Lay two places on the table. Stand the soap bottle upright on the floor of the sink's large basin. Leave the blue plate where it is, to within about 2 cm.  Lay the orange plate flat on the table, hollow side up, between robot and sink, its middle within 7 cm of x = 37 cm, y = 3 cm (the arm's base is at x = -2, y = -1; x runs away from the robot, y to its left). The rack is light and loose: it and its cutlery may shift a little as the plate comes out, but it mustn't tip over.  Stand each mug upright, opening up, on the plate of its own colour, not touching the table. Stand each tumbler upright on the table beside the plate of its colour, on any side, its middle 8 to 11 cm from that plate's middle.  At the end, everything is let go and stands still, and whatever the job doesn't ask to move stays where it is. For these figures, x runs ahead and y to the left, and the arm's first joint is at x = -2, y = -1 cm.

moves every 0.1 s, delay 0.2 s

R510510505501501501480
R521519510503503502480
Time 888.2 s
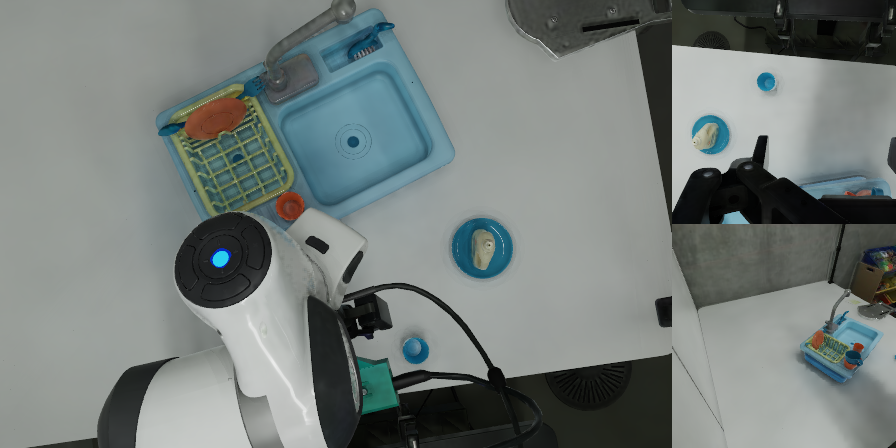C586 R498697234519595476404514477088e507586142

R528526513503503502483
R535531515504504502493
R537532516504503502500
R535530516504502501500
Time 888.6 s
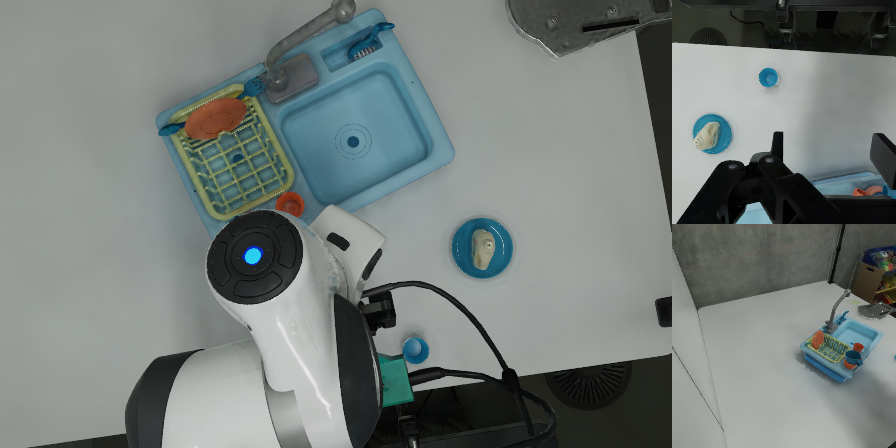C586 R502702236516596477403512481067e507587143

R536530516504502501500
R536531516504502501500
R535530516504502501500
R536531516504502501500
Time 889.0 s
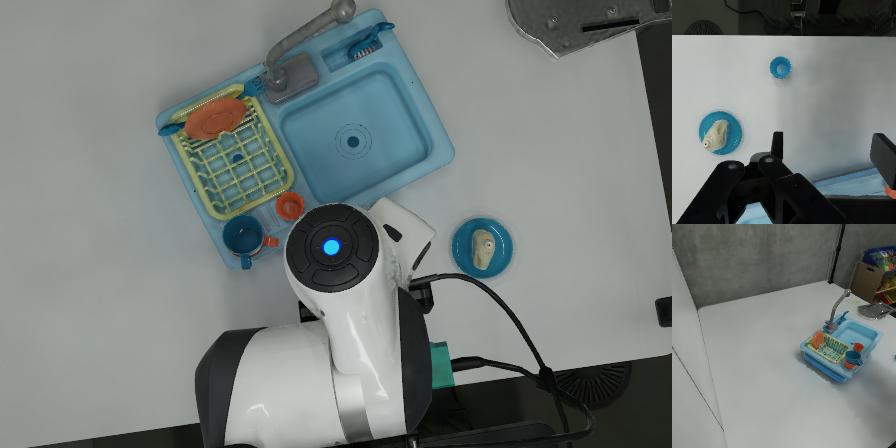C586 R512711240513597480401510486068e509587149

R537531517505502501500
R535529516505501501500
R536530516504502501500
R536531516504502502500
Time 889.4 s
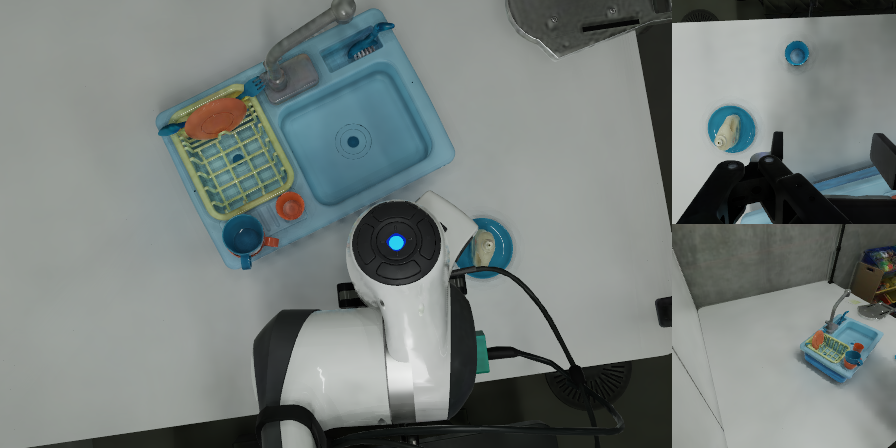C586 R521720244510598484401509491068e510589156

R534530516504502502500
R534531518504502502500
R534531520504503503500
R531529521504503503500
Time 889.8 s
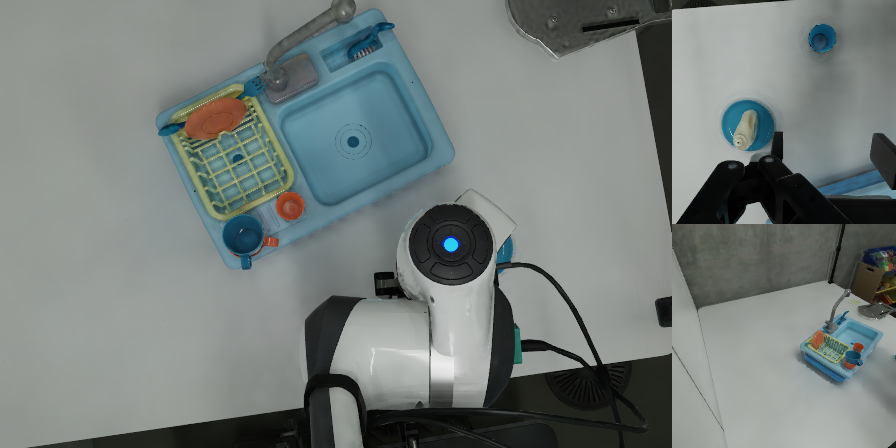C586 R532729247509599488400508494068e512591163

R533530522504503503500
R534531523505503503500
R533530522504503503500
R534531522504503503500
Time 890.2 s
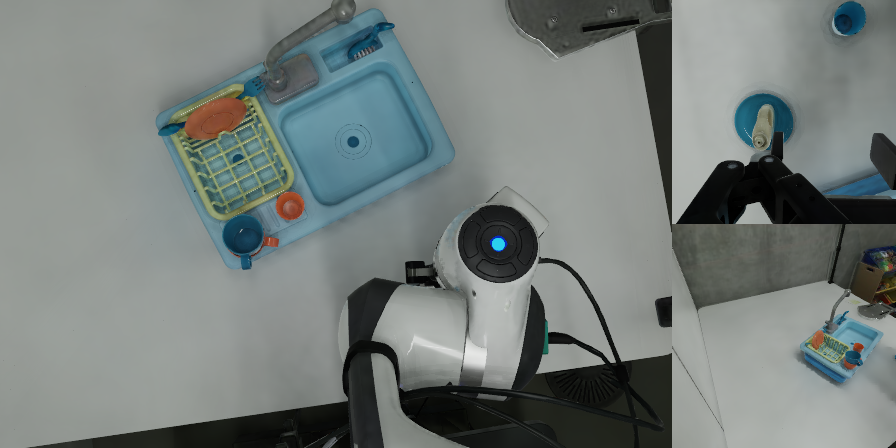C586 R541737251506599492400506498068e515594171

R534531522504503503500
R532529522504503503500
R524523518504502503500
R517521516503501502500
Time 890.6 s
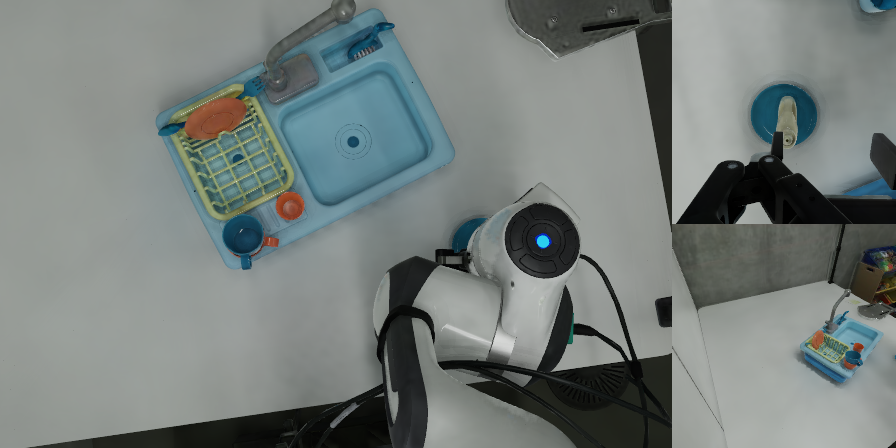C586 R550746255503600495400503502068e519599179

R512518514503501502500
R509517513503501502500
R508515512
R508513511
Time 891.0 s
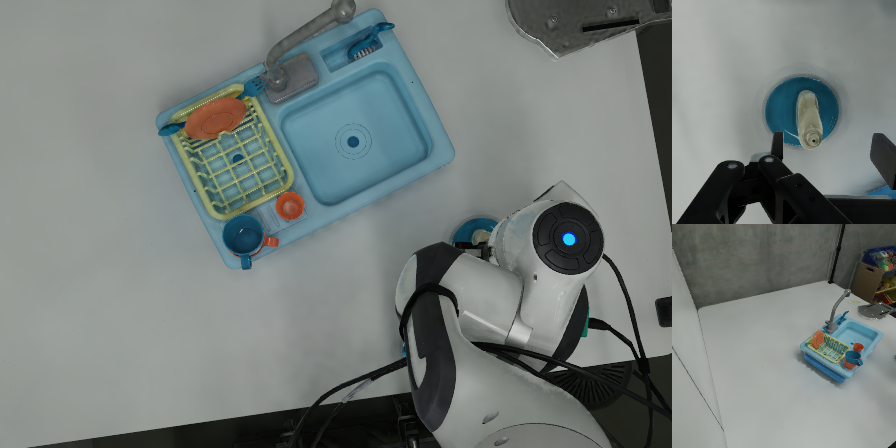C586 R556752258502600497400502505068e522604185

R508511510
R507510510
R506509510
R506509510502500501500
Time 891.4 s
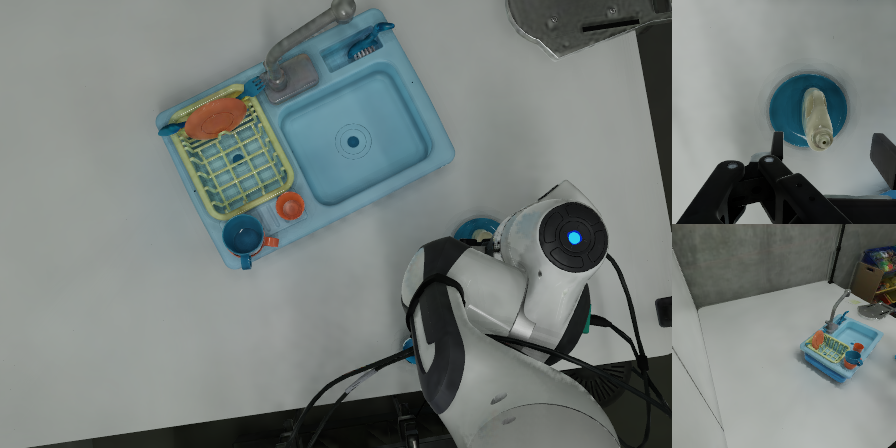C586 R558756259501600498400501506068e524606188

R505508509
R504506508
R503503507
R502501507
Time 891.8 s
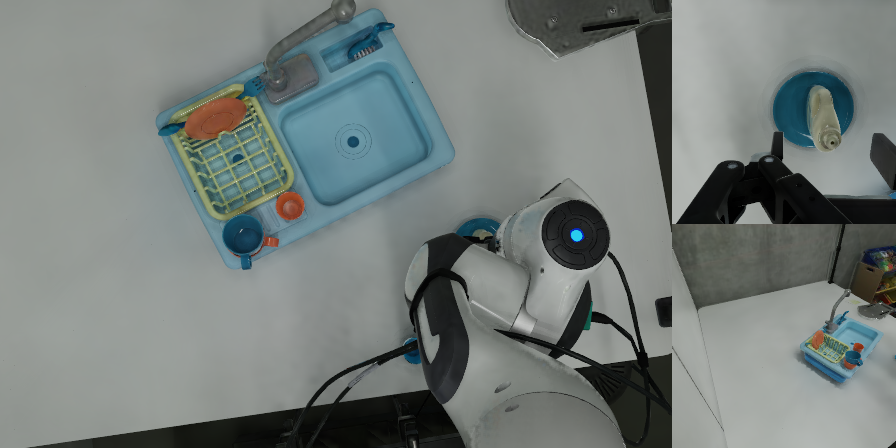C586 R559758260501600498400501506068e525608190

R502500506
R502500505
R501501503
hold
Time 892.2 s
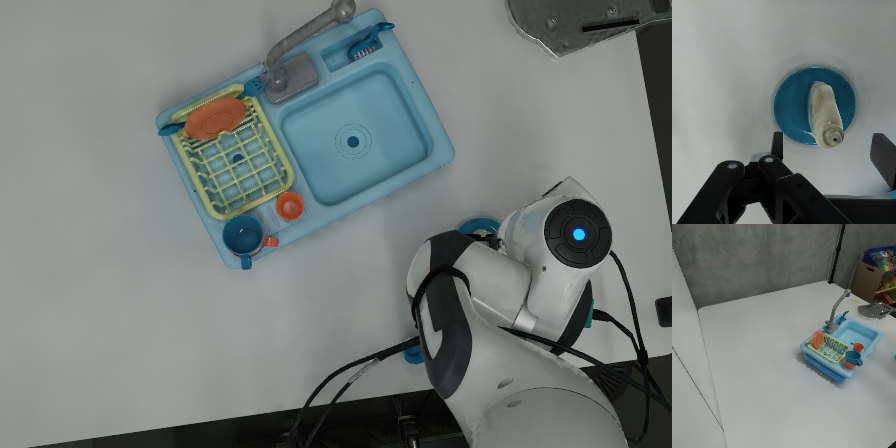C586 R560758261501600499400501506068e525608190

hold
hold
hold
hold
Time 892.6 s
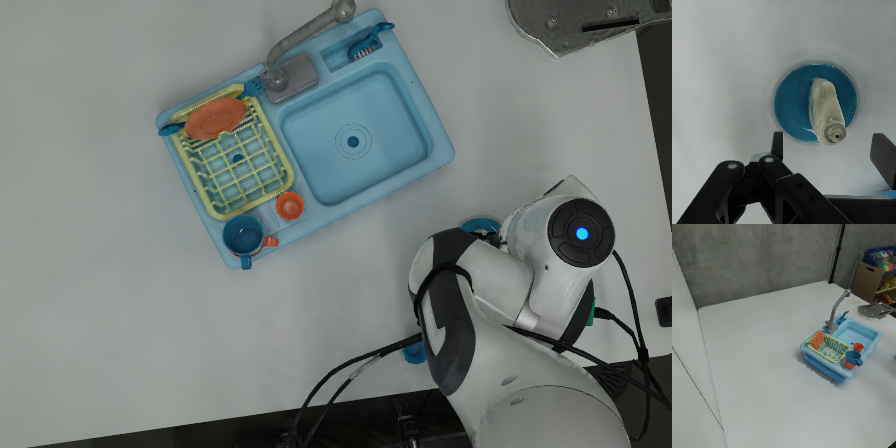C586 R560759261500600500400500506068e526609191

hold
R495507500500498500500
R491516501500495500500
R491523500500495500500
R494527499500497500500
R498525498
R501517499
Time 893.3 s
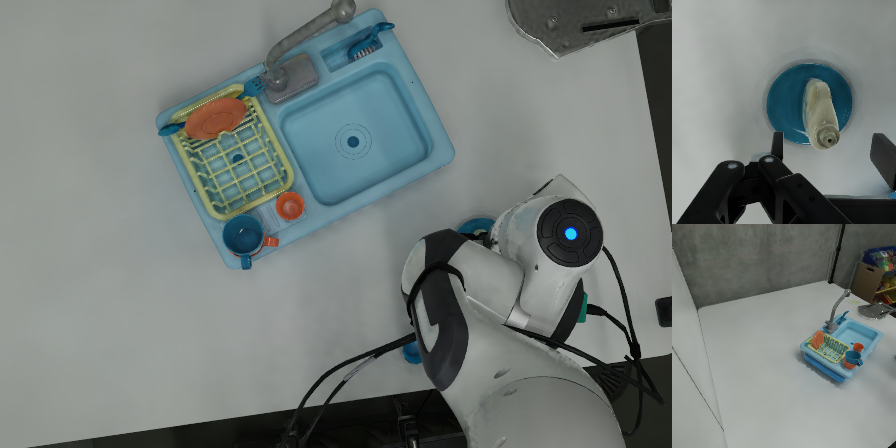C586 R558762262500600500400500502068e526611192

R502513500
R501510501
R500509501
R500510501
